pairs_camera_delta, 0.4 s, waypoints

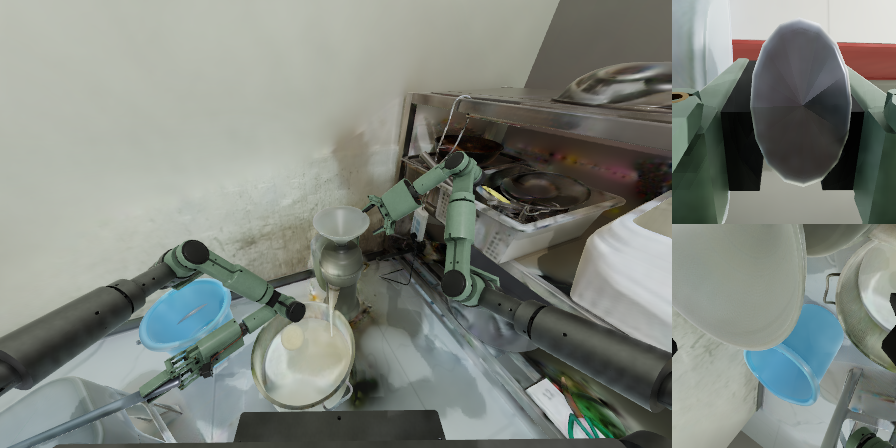R 118 -6 785, -58 46 67, 40 88 -26, 75. L -398 361 473, -68 34 -65, 9 -84 -53, 15. Base. Camera 1129, -2 -81 -58

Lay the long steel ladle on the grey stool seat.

R: position x=+0 y=+0 z=+0 | L: position x=-1 y=+15 z=+10 rotation rx=+0.7 ry=+0.9 rz=-1.3 grip=-15 | base forward=+0 left=+0 turn_left=+0.0
